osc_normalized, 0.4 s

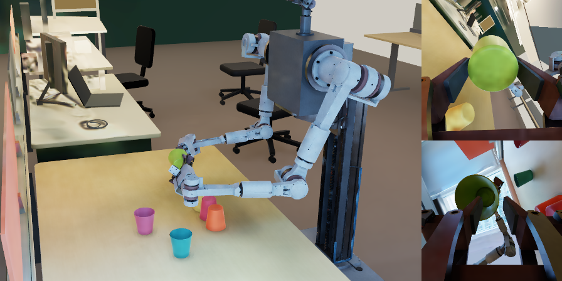R 465 -79 199, 40 92 3, -35 18 -92, 31. L 496 -9 222, -17 -98 0, -55 10 83, 61. Camera 982 1678 954, -32 -88 -34, -94 34 0

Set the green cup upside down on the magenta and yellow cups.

[-0.006, -0.122, 0.161, -0.159, -0.510, 0.039, -0.32, -0.118, 0.077, -0.005, 0.541, -0.096, 0.009, -0.29]
